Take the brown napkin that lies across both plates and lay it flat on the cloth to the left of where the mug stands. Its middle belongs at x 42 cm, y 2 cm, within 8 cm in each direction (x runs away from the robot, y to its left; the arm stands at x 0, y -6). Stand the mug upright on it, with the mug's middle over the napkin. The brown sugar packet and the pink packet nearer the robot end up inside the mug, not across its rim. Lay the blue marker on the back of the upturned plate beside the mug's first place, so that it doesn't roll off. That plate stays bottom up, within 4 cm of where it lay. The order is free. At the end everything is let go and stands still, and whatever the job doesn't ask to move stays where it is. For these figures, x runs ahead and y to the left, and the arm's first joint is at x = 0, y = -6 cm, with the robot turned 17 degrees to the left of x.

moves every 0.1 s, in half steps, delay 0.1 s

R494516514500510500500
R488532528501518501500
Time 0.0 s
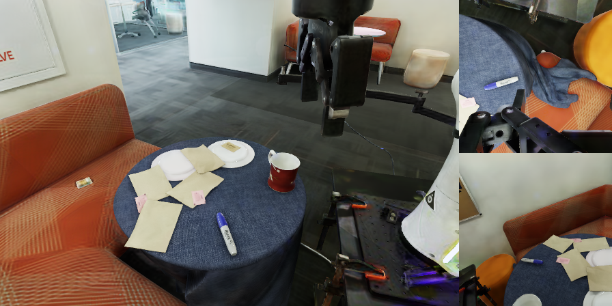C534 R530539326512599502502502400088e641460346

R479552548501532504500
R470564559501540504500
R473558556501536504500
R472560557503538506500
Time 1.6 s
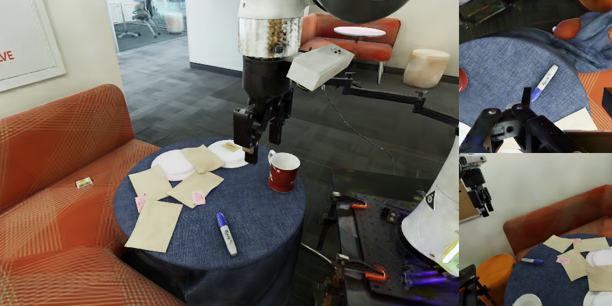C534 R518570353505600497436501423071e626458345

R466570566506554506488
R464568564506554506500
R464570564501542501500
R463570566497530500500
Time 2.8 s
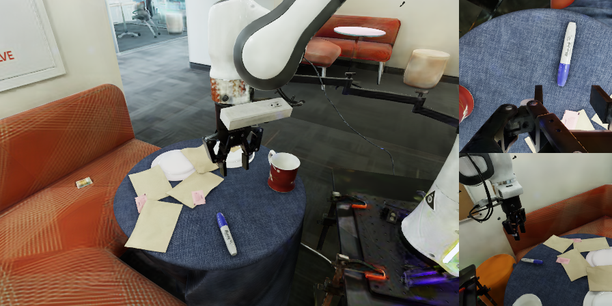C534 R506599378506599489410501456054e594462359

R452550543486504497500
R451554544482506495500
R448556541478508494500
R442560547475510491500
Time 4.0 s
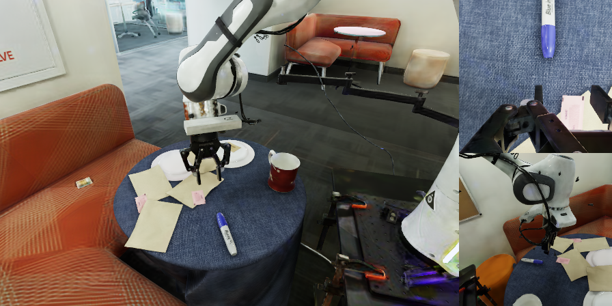C534 R489623396512593464405500469054e567486381

R452540537480506497500
R461528529484504498500
R468522525486502497500
R473516521487502498500
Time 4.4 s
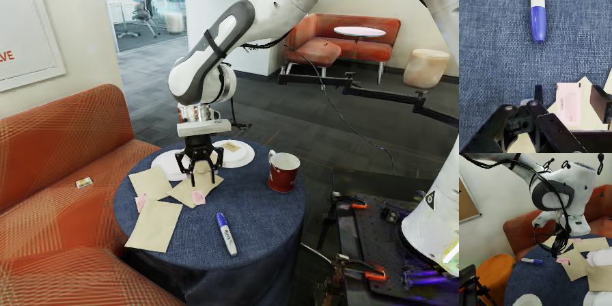C534 R485630401513590458404501472054e562495387

R475512518487502498500
R477510516490502498500
R480508516490500498500
R481506515490500498500
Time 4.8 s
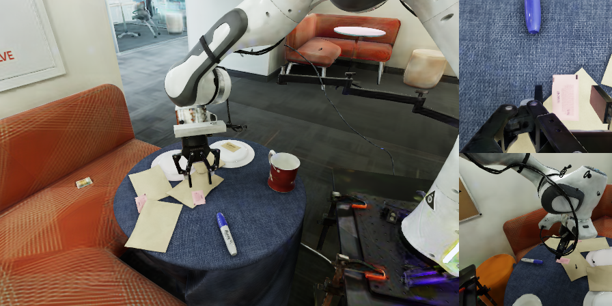C534 R482633404513588455404501473054e559501389

R481506515490502498500
R484506515492502500500
R488502511492502500500
R490498507494500500500
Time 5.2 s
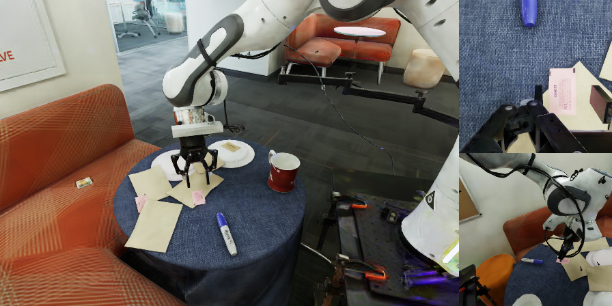C534 R481634405514587453403501474054e558504391

R493494504
R493492501
R494492500
R496492501
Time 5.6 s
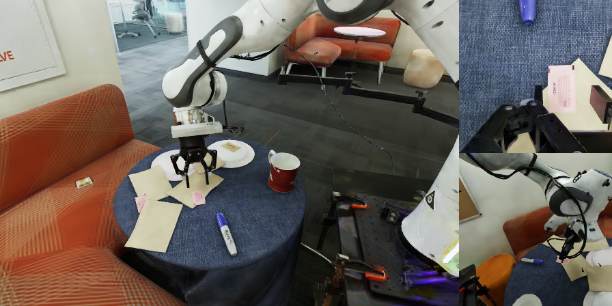C534 R480635406514587453403501474054e558506391

R496494501
R497498503
hold
hold
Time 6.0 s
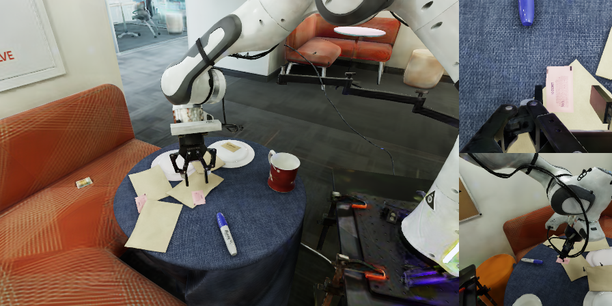C534 R480634406514586451403500474054e558506391

hold
hold
hold
hold
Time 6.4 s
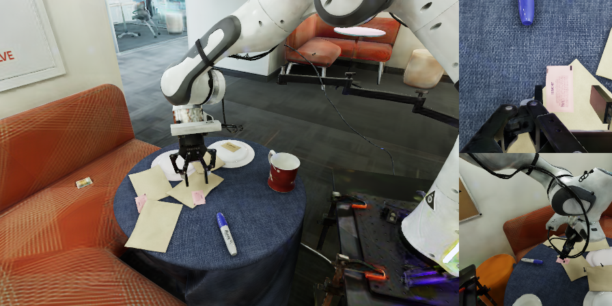C534 R480634406514586451404500474054e558507391

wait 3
R500516503
R498528504
R498534504
R496538504
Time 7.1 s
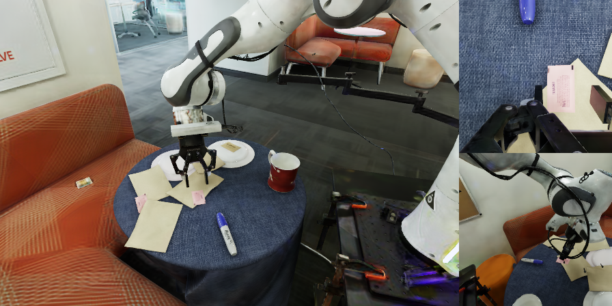C534 R480636406514586451404501474054e557508391

R493538504
R493534504
R491532505
R491526505
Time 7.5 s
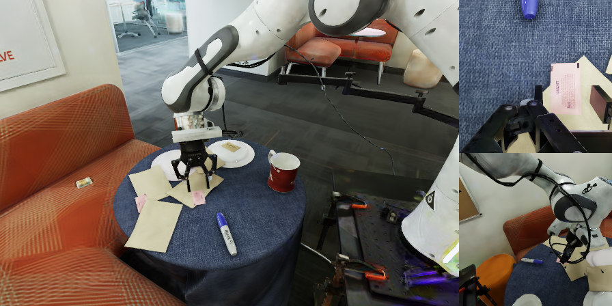C534 R481640406515585450404502473054e556511392

R489522505
R489520505
R490518504
R491518505
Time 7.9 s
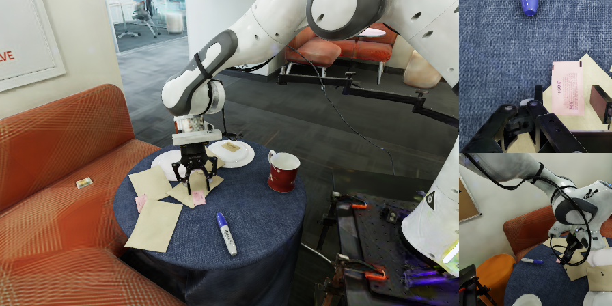C534 R481642406516585450404502473054e556512392

R491518505504502504500
R491518505504502504500
R491516505504502504500
R491514505
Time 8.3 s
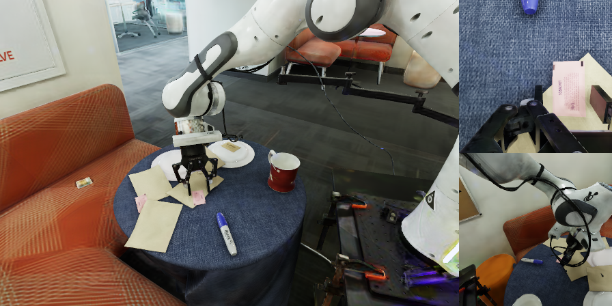C534 R481643406516585450404502473054e555513392

R491512505504502504500
R491512505504502504500
R491510505
R494510503
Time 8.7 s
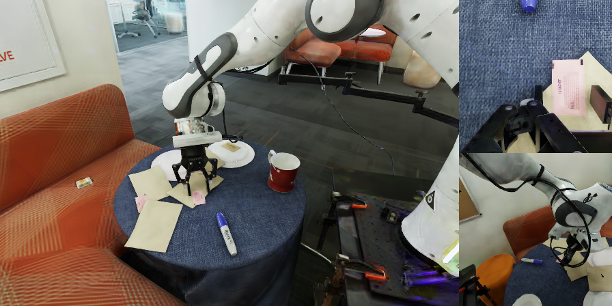C534 R481644406515585450403501474054e555513392

R497506500
hold
hold
hold
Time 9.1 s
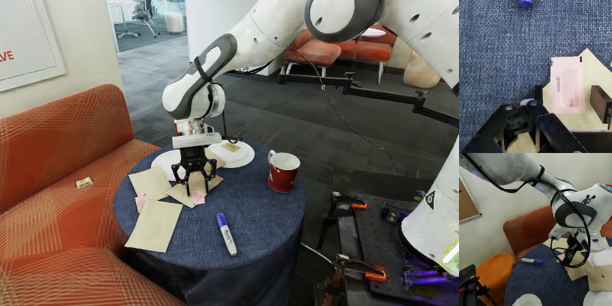C534 R480644406514586451403501474054e555513392

hold
R501500499
R501496499
R501496499500500500474
R501496499500500500474
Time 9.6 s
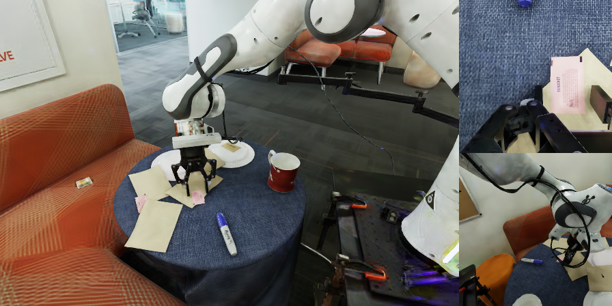C534 R480644407514586451403501474053e555513392

R504498499500500500477
R507500499499500499487
R507502499499500499495
R507500499499500499495
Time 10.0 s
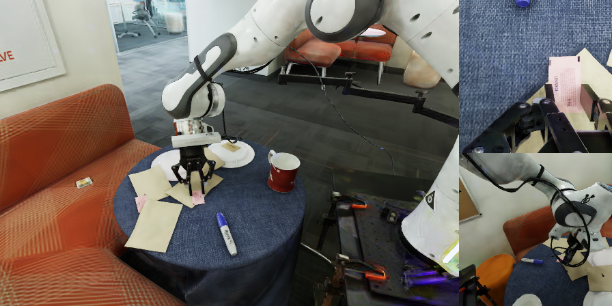C534 R479644407513586451403500475034e555513392

R507500499499500499495
R507500499
R507500499
R507500499
R507500499
R507490499499500499488
R507478499
R507468499
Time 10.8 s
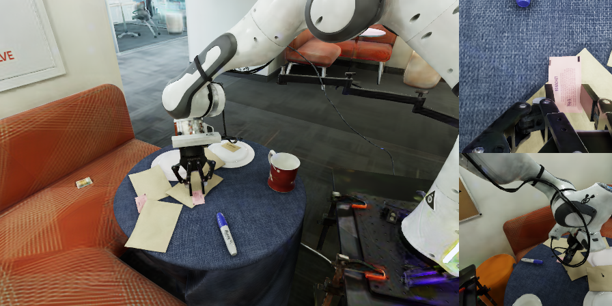C534 R479644407513586451403500475034e555513392

R504458499
R501458499
R497460500
R494464500
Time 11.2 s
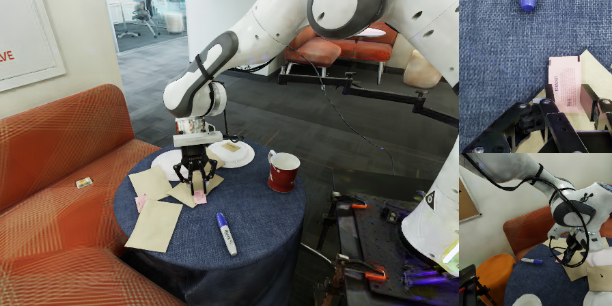C534 R481643406513586451403501475034e556512392

R494466500
R494470500
R494472500
R497480500
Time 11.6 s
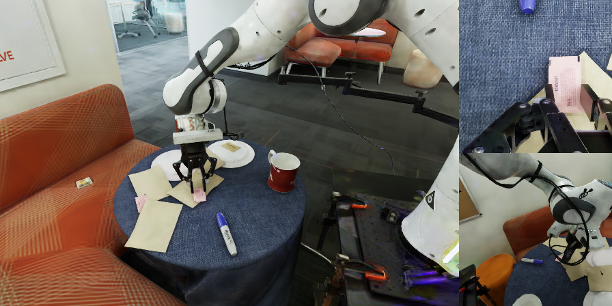C534 R480640406513586451403500474034e556510392

R499488499
hold
hold
R500506500
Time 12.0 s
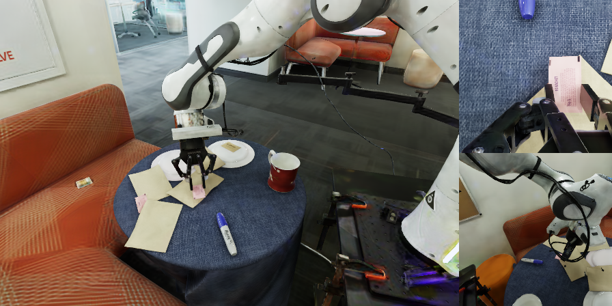C534 R480638406513586451403500474034e557509392

R500504500
R499504501
R497504500
R497504500
R497504500
R497504500
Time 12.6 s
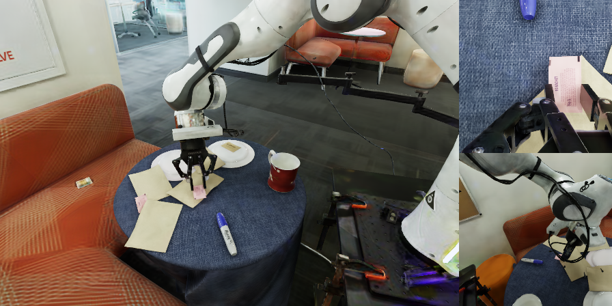C534 R480638406514586451403501474034e557509392

R497504500
R500478503503502500490
R503452503507504502490
R522412509518510502490
R542380512528516501490
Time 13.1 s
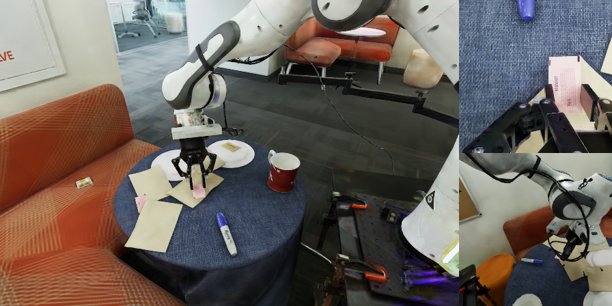C534 R480636407513586451403501476034e558506391

R569384517534518501490
R593402519535516500490
R600430518533512499490
R610454520537514498490
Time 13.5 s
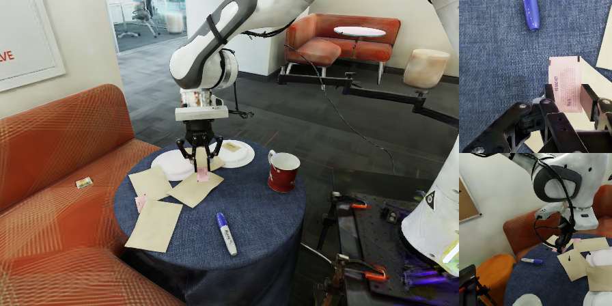C534 R485621409509591460401503485034e565491385

R610466523540516498490
R594472518535514500490
R593472517535514500490
R596470519537514501490
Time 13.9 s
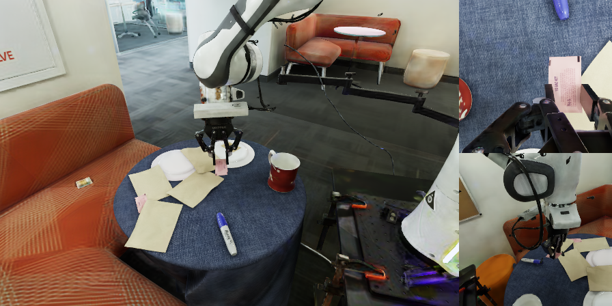C534 R499617412507596473400506495034e573479379

R598470522537514501490
R603468524535514502490
R604468523535514502490
R601468522535514505490
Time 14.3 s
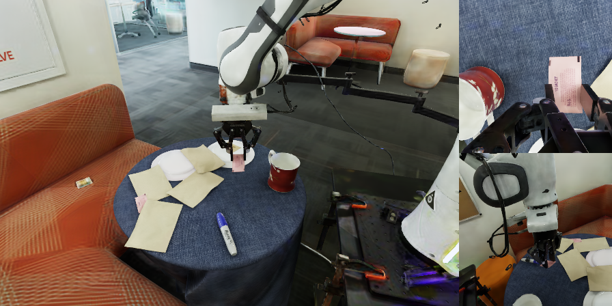C534 R512615416507599488400508504034e581471373

R601468520537516504490
R600470518538518505490
R583472512534514507490
R576476508528512506490
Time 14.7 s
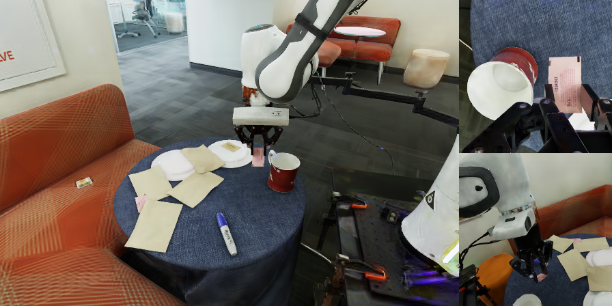C534 R528613421509600505401508515034e589466369

R568478507524510508490
R558480509521508508490
R548482507517506506490
R537486504513502507490
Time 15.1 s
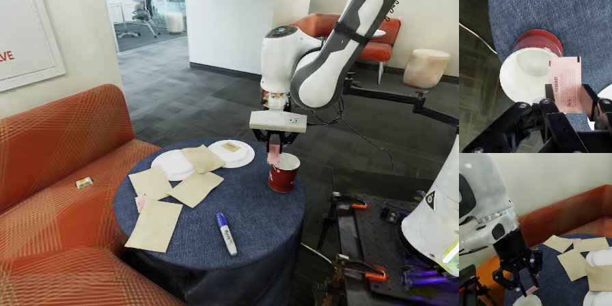C534 R539612423510598516403506523034e597463367

R525488503510500507490
R518490502507498507490
R514490503507498507490
R511490503507498507490
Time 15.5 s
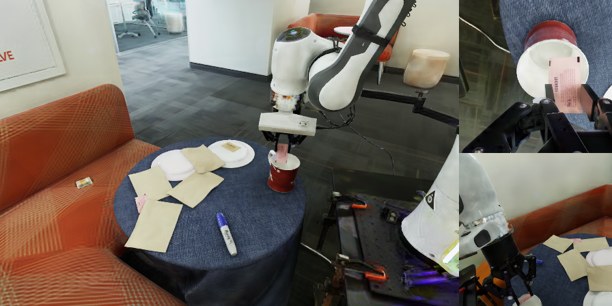C534 R545612424510597520404504526034e600462367

R510492504506498506490
R510492504506498506490
R507492504506498506490
R503490503504496507490
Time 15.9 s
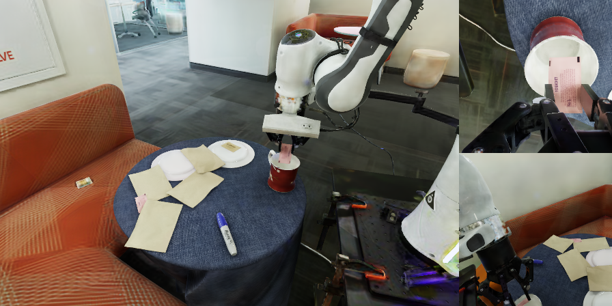C534 R548613424510597522404504527034e601461367

R497488503503496506490
R494488503501496507490
R494488503501494507490
R494488503501494507490
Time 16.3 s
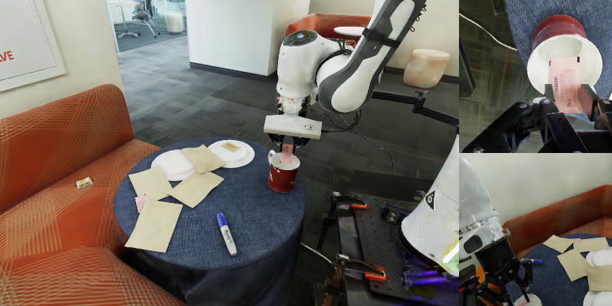C534 R548613424510597523404503528034e601461367

R497490503501496504490
R499492501
R497496500
hold
